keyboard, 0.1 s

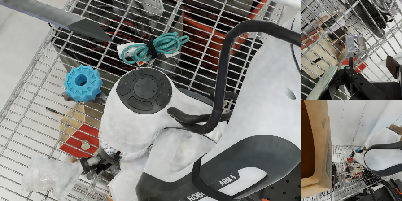R -79 788 180, -20 98 -8, -87 -21 -45, 63. Camera 845, 0 92 38, 100 0 0

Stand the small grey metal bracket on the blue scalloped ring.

> d2 f1 x1
